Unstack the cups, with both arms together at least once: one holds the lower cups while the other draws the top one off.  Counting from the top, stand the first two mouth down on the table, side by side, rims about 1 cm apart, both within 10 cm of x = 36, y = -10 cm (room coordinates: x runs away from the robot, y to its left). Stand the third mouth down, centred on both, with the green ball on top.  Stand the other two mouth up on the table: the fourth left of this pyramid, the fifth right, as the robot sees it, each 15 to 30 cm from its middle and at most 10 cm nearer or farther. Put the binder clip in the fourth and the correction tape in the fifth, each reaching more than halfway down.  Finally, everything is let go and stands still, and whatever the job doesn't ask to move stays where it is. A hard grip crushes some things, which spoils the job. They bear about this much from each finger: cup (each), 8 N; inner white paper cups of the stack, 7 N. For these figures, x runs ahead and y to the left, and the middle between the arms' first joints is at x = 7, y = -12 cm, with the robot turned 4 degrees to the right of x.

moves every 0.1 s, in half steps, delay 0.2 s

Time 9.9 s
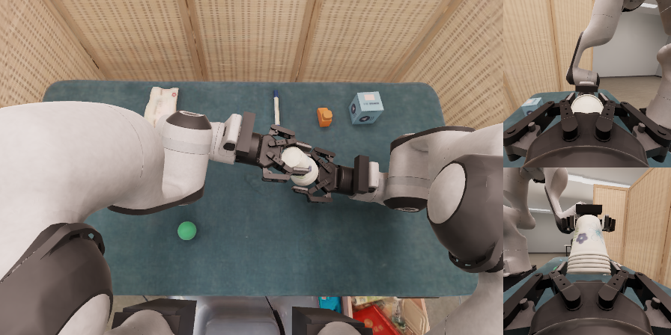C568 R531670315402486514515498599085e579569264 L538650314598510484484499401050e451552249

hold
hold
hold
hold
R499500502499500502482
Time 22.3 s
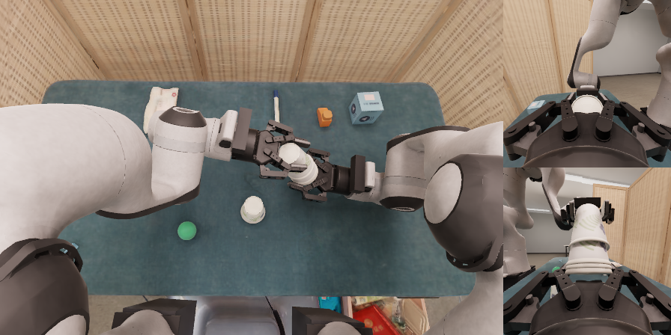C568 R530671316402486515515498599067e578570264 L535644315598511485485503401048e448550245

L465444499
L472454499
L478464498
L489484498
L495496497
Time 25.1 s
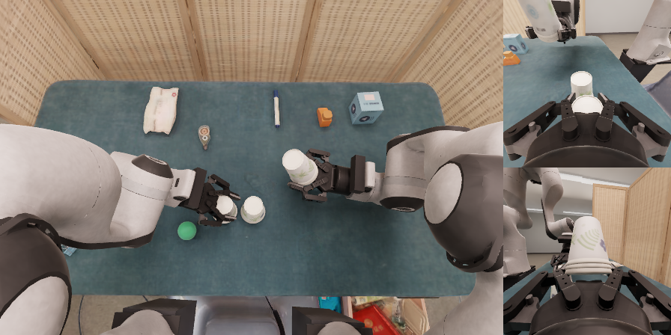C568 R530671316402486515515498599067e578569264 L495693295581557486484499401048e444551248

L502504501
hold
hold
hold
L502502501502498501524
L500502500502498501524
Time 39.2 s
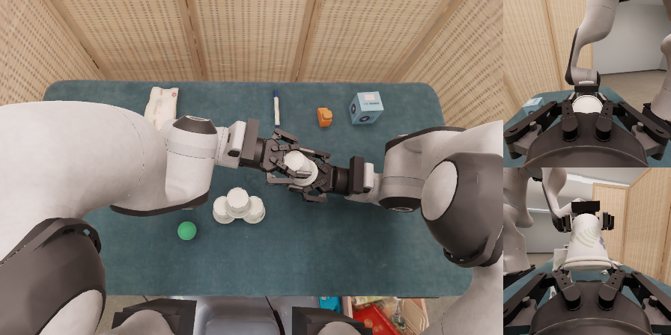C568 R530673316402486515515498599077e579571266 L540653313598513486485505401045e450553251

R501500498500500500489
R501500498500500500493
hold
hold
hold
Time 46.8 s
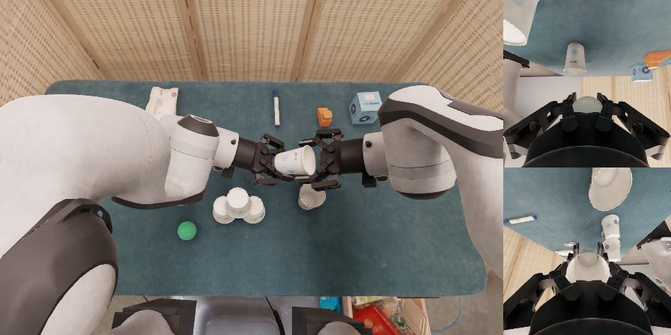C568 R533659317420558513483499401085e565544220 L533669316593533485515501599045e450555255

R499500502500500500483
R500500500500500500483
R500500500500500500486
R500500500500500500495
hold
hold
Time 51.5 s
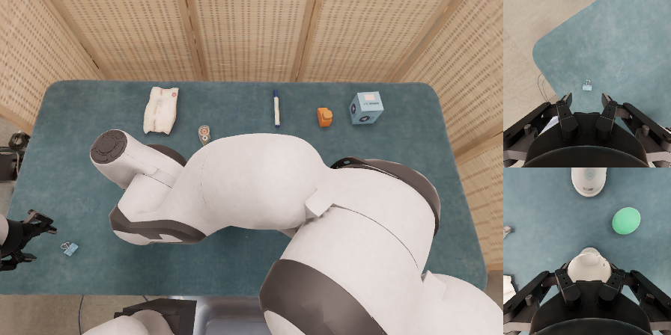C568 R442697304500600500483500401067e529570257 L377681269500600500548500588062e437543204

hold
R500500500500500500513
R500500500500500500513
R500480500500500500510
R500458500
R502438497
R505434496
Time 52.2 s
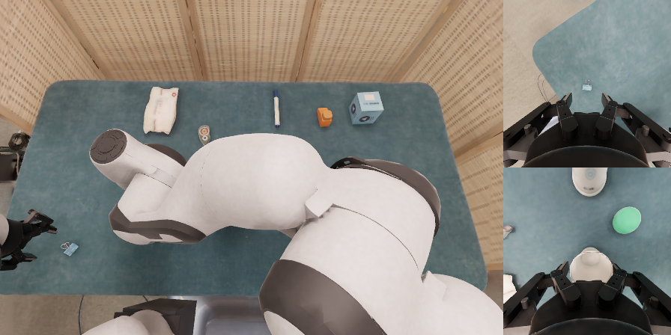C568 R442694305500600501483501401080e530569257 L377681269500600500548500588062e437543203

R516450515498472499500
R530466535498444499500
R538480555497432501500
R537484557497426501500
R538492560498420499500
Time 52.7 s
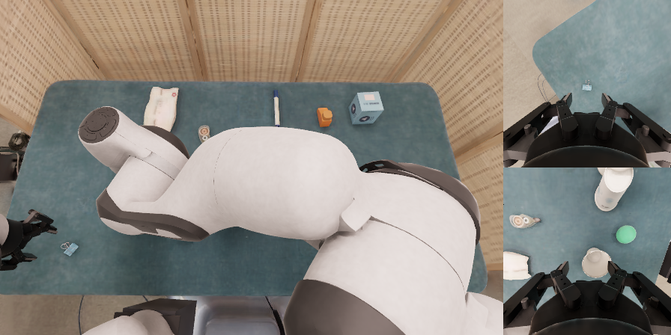C568 R445683310500600501511501401080e535565254 L377681269500600500548500588062e437543203

R543498567498414499500
R547502572497412501500
R546504574497412501500
R543502570499414502500
R542502569500416500500
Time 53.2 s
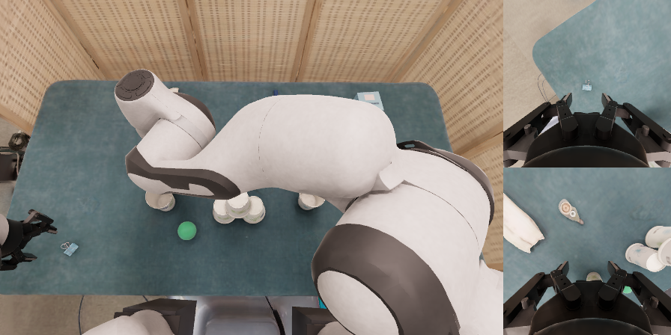C568 R457682328500600501579500439080e542569262 L377681269500600500548500588062e437543203

R540500561498424499500
R533500552498434499500
R521498537497452501500
R518498528497464501500
R509498513498480499500
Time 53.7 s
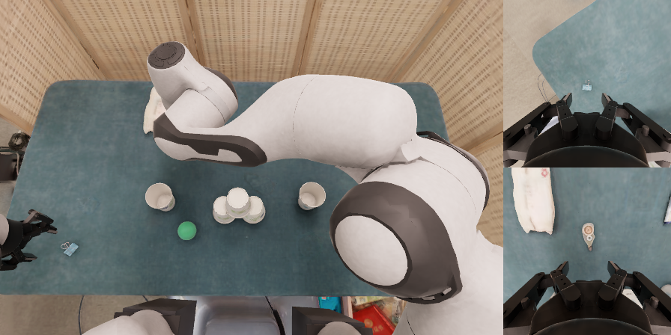C568 R468683346500600500600500508080e549575270 L377681269500600500548500588062e437543203

R501496503
R498496496
R499496497
R503496499
R503496499
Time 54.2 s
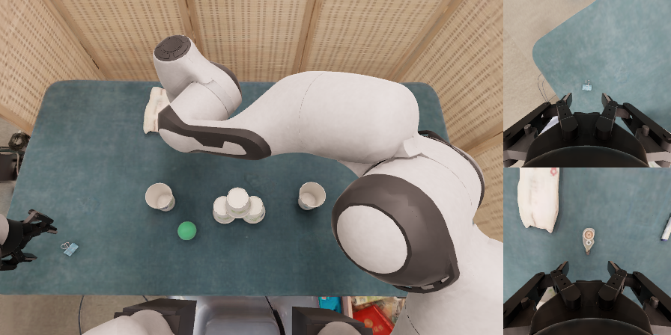C568 R469684348500600500599500517080e550577271 L377681269500600500548500588062e437543203

R501496498
hold
hold
hold
hold
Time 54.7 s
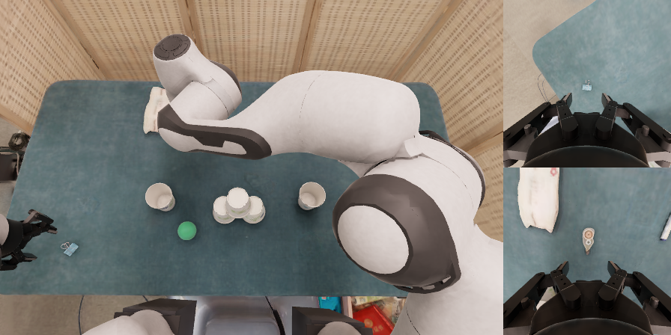C568 R469683348500600500599500517080e550578272 L377681269500600500548500588062e436543204

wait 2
R499526502500502500460 L500522500500504500472
R498552503500504500460 L503544499500508500472
R496578507502506501460 L503568499500510500475
R494582510502506501468 L500572500500512500485
R494564510502506501477 L497558501500510500494
R495548508500504500486 L497544501500508500500
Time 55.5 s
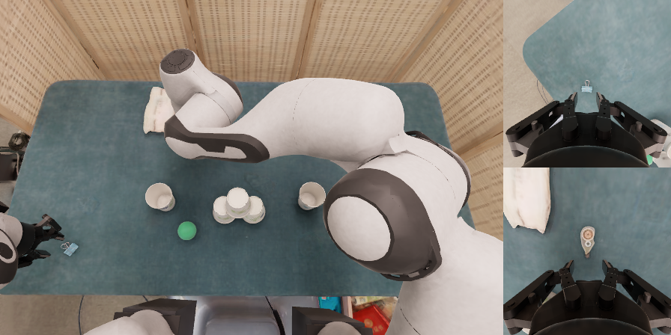C568 R469694347500600499599500514054e549582274 L378691269500600500553500585037e431543212

R497534505 L497532501
R497530505 L497530501
R497520505 L497518501
R498508503 L496506502
R498500503
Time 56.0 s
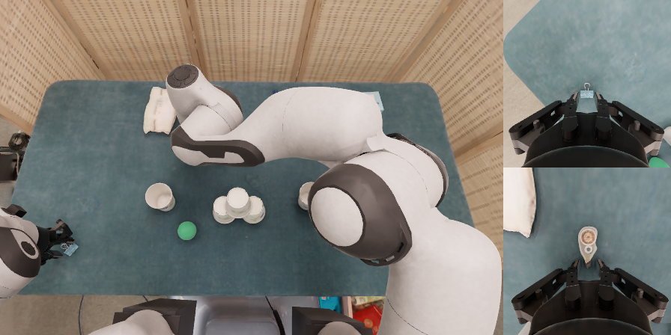C568 R469705348500600499599500512036e547588277 L379701269500600500557500582034e423545225

hold
hold
hold
hold
hold
hold
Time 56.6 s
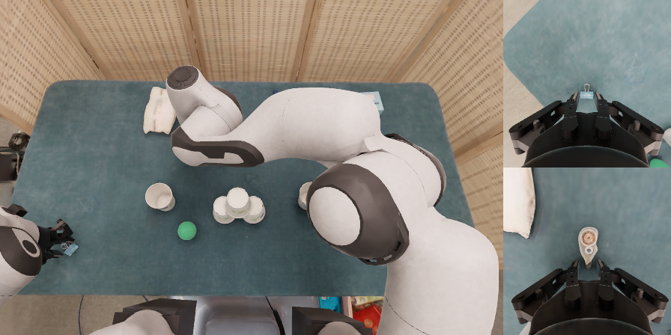C568 R469706349500600499599500512036e546588277 L378701269500600500557500582034e423545226

hold
R500500500500500500464 L500500500500500500466
R500500500500502500464 L500500500500500500466
R500500500500502500468 L500500500500500500470
R500500500500500500477 L500500500500500500479
R500500500500500500485 L500500500500500500488
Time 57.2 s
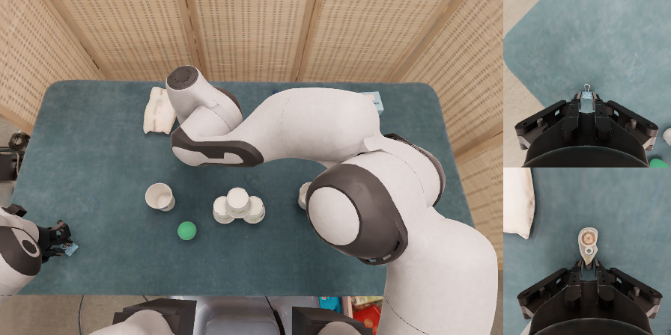C568 R469706349500600500599500511019e546588277 L378701269500600500557500582016e423545226

R500500500500500500486 L500500500500500500488
R500500500500500500486 L500500500500500500488
R500474500 L500482500
R500448500 L500464500
R499408497494514513490 L507448504
R502388494488528523490 L516448508
R511378493485534528490 L541452526
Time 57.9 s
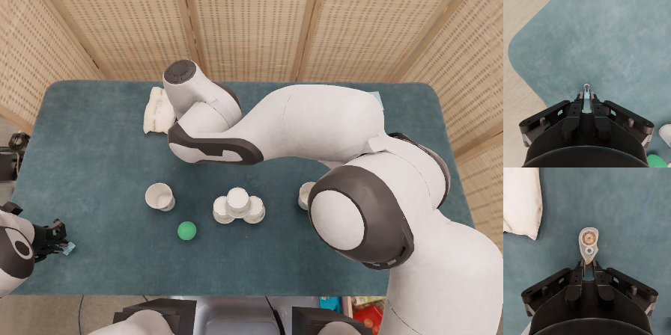C568 R467696349497600499600503507014e549583275 L378695270500600500557500582011e427544219

R510378488482534529490 L554450539
R524384470475538532490 L563450547
R548392462470542536490 L561452546
R584428446469542535490 L564458545
R597456433468538532490 L568462546
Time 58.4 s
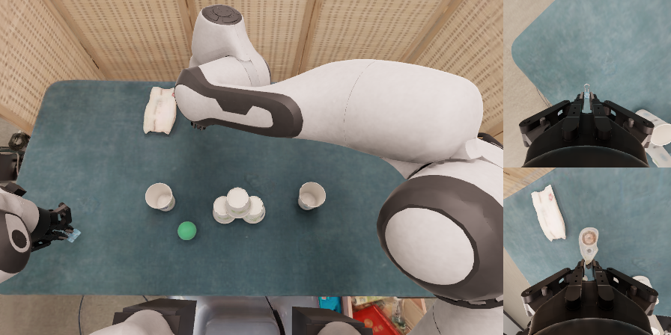C568 R473664346466593487590528467014e564569265 L390682279500600500557500582011e437543205

R602486425468532527490 L574468544
R602492429471528524490 L575474543
R604494429470526521490 L579484540
R603494428469526523490 L581490537
R604494429467524522490 L584498536
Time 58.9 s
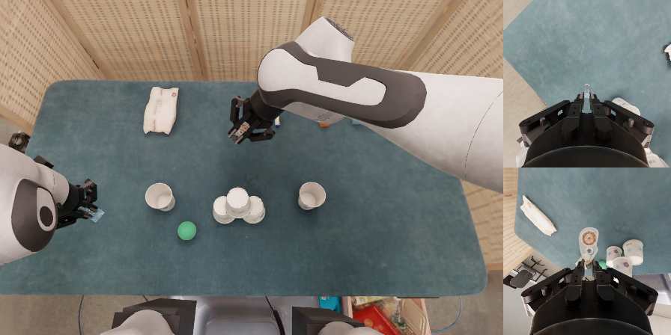C568 R500659330440576477567532433014e583558248 L409674290500600500558500582011e441543201

R603496430466524521490 L584502536
R602500432463522521490 L582506535
R602504432461520520490 L582506535
R596518438462516519490 L572504532
R586526446465514518490 L563504528
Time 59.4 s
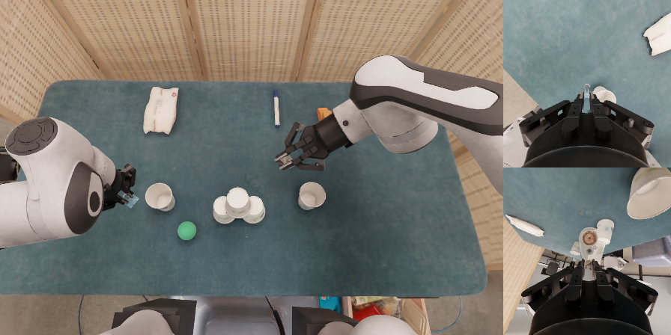C568 R526659314422556471546518413014e593555236 L428674298500600500558500582011e442543204

R561530460473508513490 L547504520
R542526472480506509490 L538504515
R516510489491502504490 L521502508
R502500497 L508500505
R497496501
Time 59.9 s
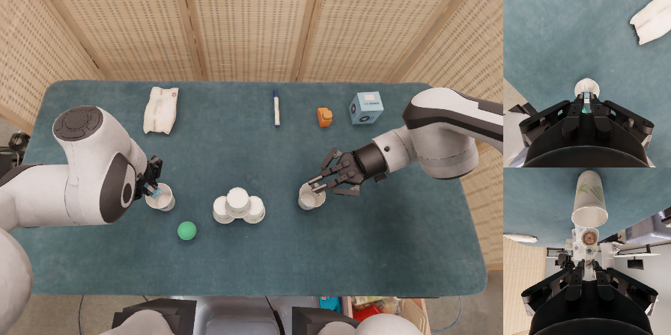C568 R544665303413538468534500406014e605561234 L441675303499600500557501582011e442543209

hold
hold
hold
hold
hold
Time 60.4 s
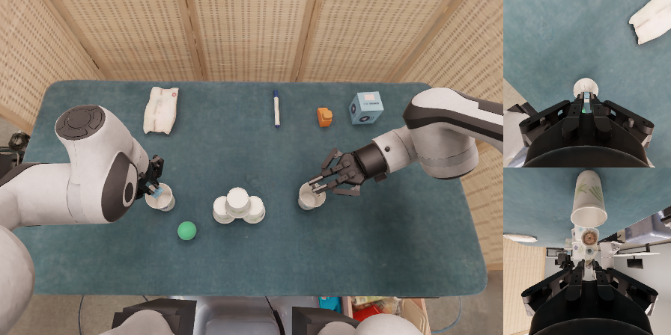C568 R544665303413537468535500406014e606561235 L442675304500600500557500582011e442543210

hold
R500512500 L500520496
R502522501 L502538489
R501548503 L501554491
R498564503 L499556497
R498566503 L498550503
R500558504 L497546501
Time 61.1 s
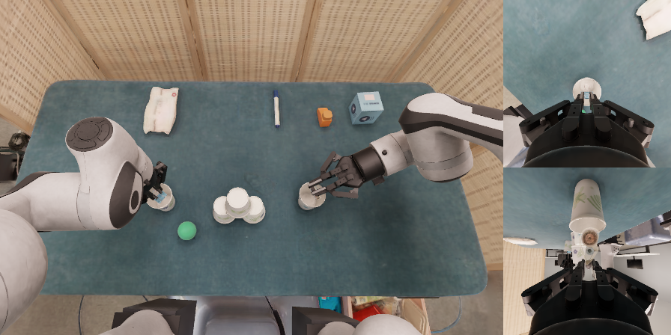C568 R544673303413537467535500406014e608565237 L442684302500600500557500582011e441543217

R501542506 L497532501
R500534504 L498526499
R499518502 L498512499
R501508503 L498504499
hold
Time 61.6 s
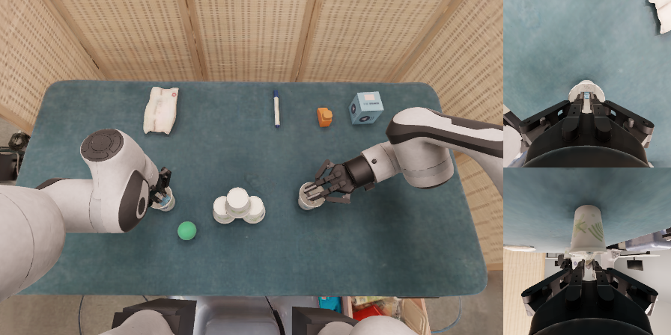C568 R544683303413537467535500406014e613571242 L442693302500600500557500582011e440544227

hold
hold
hold
hold
hold
hold
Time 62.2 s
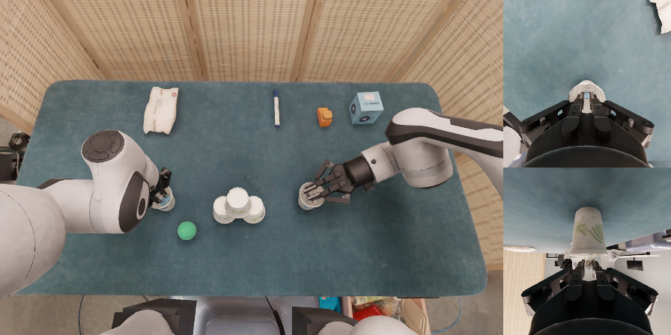C568 R544683303413537467535500406014e613572243 L442693302500600500557500582011e440544227

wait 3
R500500500500500500540 L500500500500498500514
R500500500500500500540 L500500500500498500505
R500500500500500500540 L500500500500500500505
R500500500500500500540
R500476500500500500540 L500478500
R500452500500500500531 L500458500
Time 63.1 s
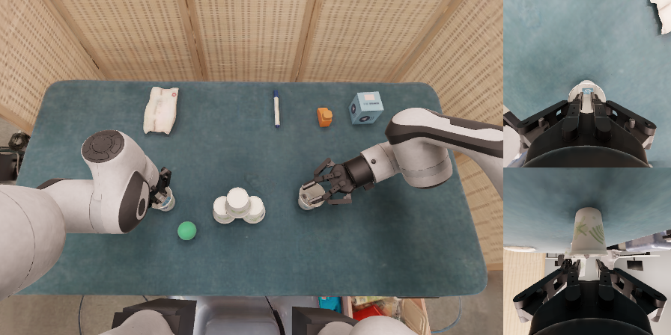C568 R544683303413537467535500406037e613571242 L442693302500600500557500582016e440544226

R515426498498500499523 L500442500
R528420497498500499514 L504442498
R544418497500500500505 L529452476494490501500
R553418498 L553456453489480502500
R544434497 L580482430484472506500
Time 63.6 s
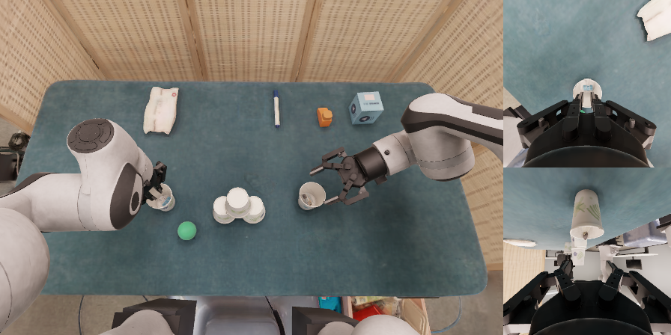C568 R548669303413538467536500407072e607564237 L442681302499600499555501583016e442543214

R530452498 L586504424484468506500
R508480498 L570516438487474506500
R501492498 L552508459492482505500
R497498498 L521500482496490502500
R497498498 L510500495
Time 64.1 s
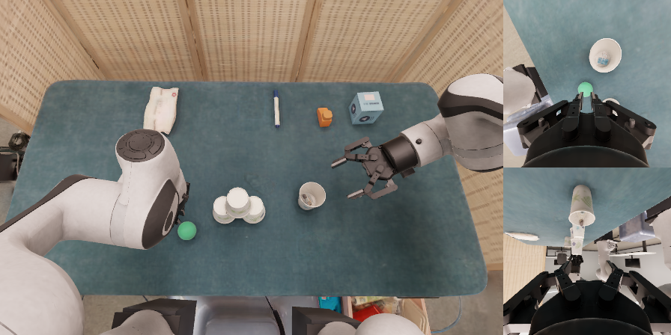C568 R557657303414538467536500407072e603558232 L460679285495599486534515593016e446544202

hold
hold
hold
hold
hold
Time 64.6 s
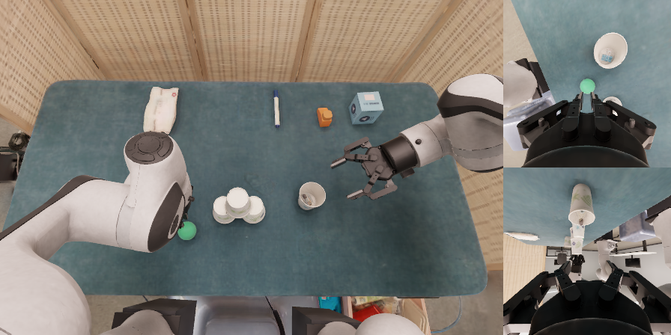C568 R557657303413538467536500407072e603558232 L461679284494599485531516594016e447544201

L502500501501500498540
L502500501500500500540
L498526496500500500540
L496552491500500500540
L494574491500500500535
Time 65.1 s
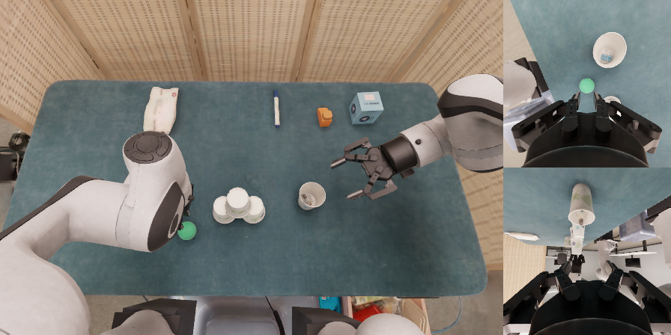C568 R556657303413538467536500407072e603558232 L462679284495599485532516594033e447544203

L494574494502500501526
L495564497502500501517
L497558493502500501508
L496546495
L497536498
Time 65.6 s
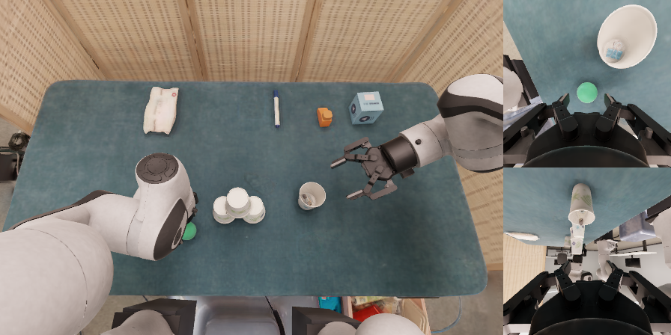C568 R556657303413538467536500407072e602558232 L461698281495599485532516594072e446544222

L497518501
L499504502
hold
hold
hold
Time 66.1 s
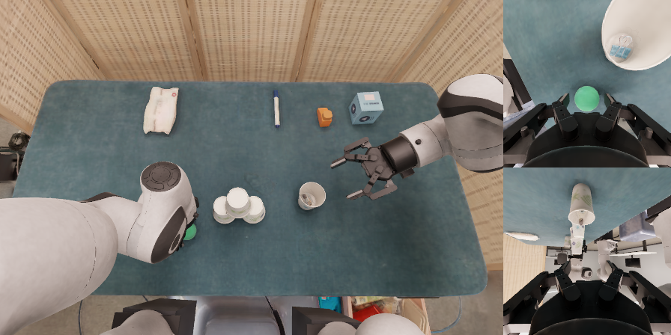C568 R556657303413538467536500407072e602558232 L460703281495599485532516594072e445545230

L500498500500500500473
L500498500500500500473
L500498500500500500477
L500500500500500500486
hold
hold
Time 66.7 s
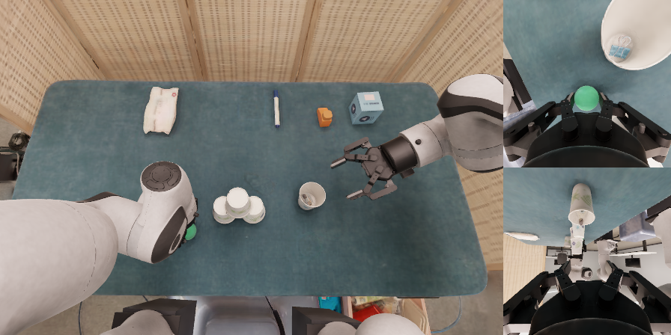C568 R556657303413538467536500407072e602558232 L460702281495599485532515594048e445545229

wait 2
L500474500
L500446500
L500408500
L500394496
L500386496
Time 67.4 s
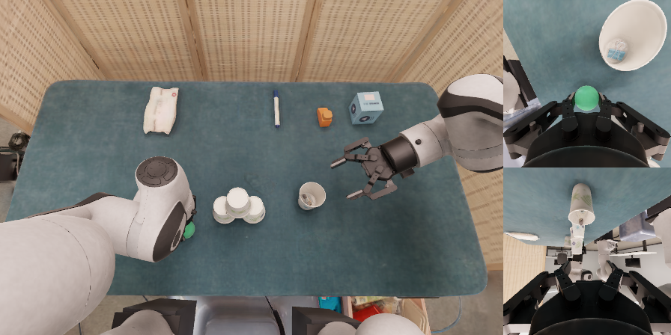C568 R556657303413538467536500407072e602558232 L460695281495599486531515594045e446544219

L501380498
L511380502
L517382503
L549404517
L573420527
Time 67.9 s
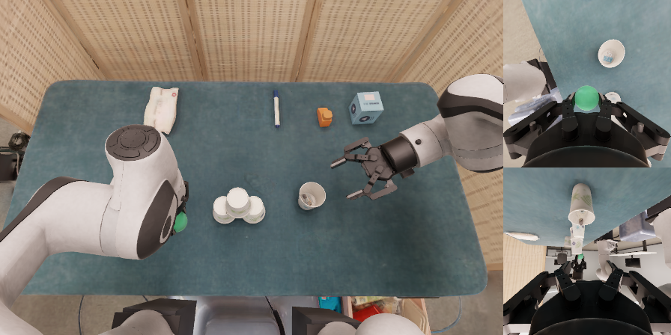C568 R556657303413538467536500407072e602558232 L462662281495599486532515594045e448547188

L600462540
L607488544
L604510545
L596510542
L570508532
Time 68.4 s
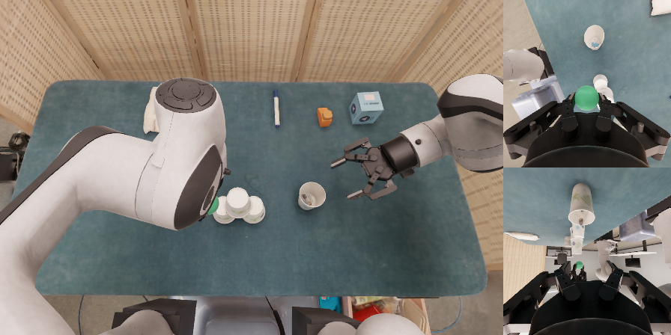C568 R556657303413538467536500407072e602558232 L487653290495599485532515594045e449546194

L552506526
L522502514
L506498506
L494498501
L497498501
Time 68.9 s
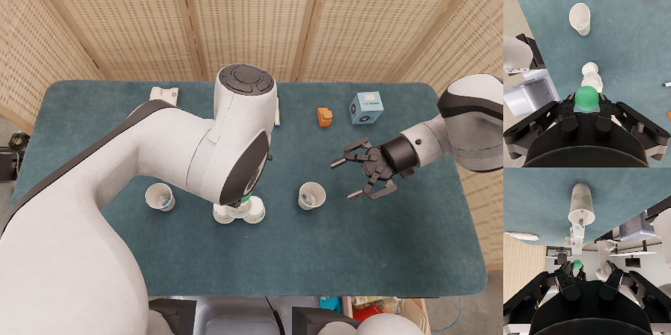C568 R556657303413538467536500407072e602558232 L498654295495599485532516594045e450544207

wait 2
L497514501
L496528500
L497538501
L501534503
L501524503
L501522503
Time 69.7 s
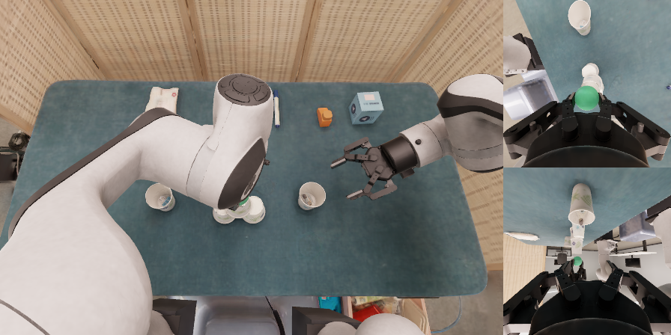C568 R556657303413538467536500407072e602558232 L497659295495599485532516594045e450544209

L501512503
L502506504
hold
hold
L502500501500500500530
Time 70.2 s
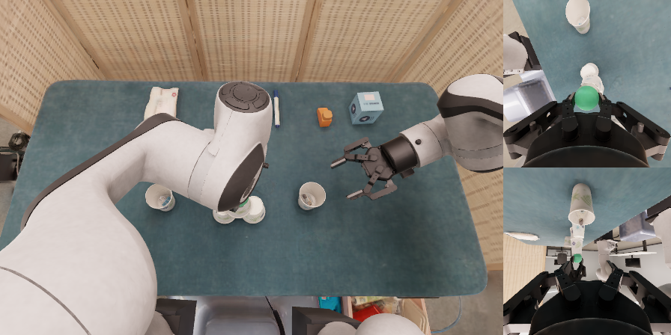C568 R556657303413538467536500407072e602558232 L497663295495599485532516594045e450543212

L502500501500500500530
L502500501500500500527
L500502500500500500518
L500478500500500500509
L500454500
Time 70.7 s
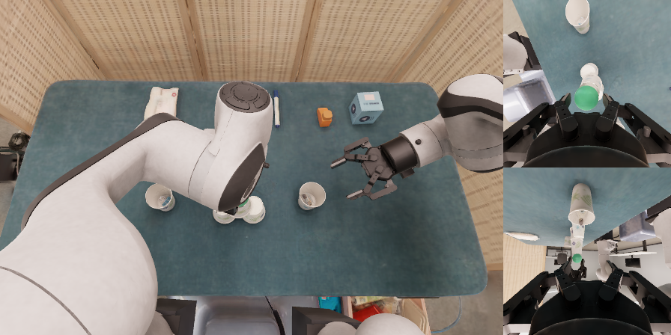C568 R556657303413538467536500407072e602558232 L497663295495599485532516594071e450544211

L483434497
L467434493
L438434489
L422428489
L432440488
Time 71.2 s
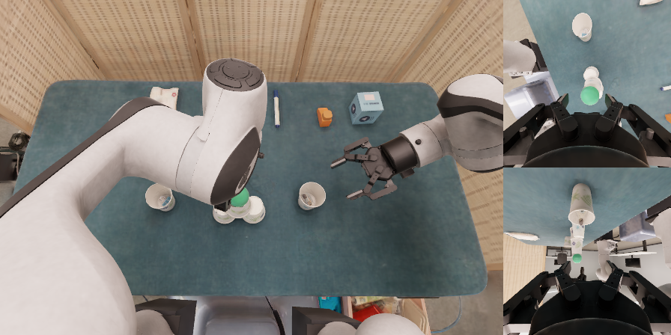C568 R556657303413538467536500407072e602558232 L492650296494599486531515594076e450544203

L454458490
L483486494
L492496497
hold
hold
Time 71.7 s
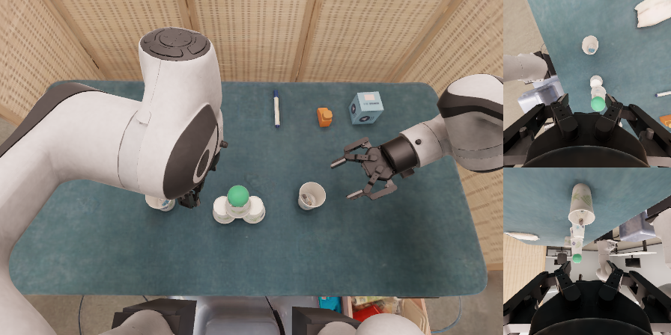C568 R556657303413538467536500407072e602558232 L480639294495599485531515594076e449546192

hold
hold
hold
hold
hold
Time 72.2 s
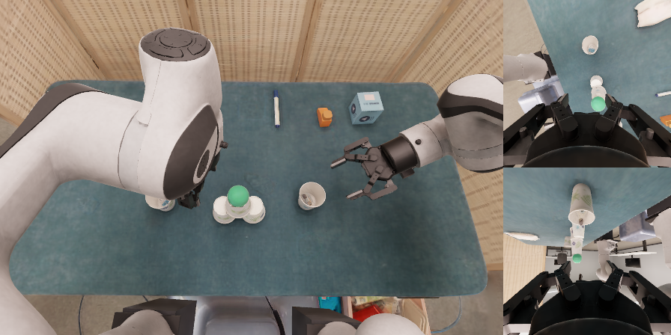C568 R556657303413538467536500407072e602558232 L480639294495599485532516594076e449546192

hold
hold
hold
hold
hold
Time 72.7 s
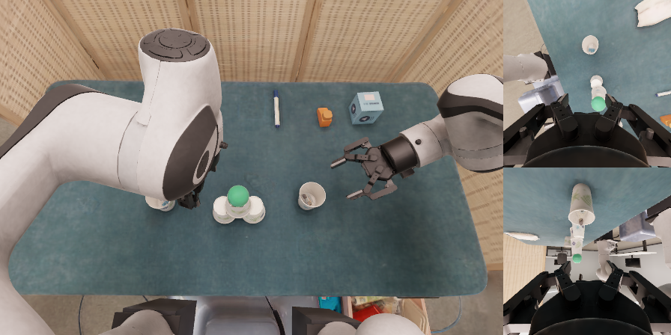C568 R556657303413538467536500407072e602558232 L480639294495599485532515594076e449546192

hold
hold
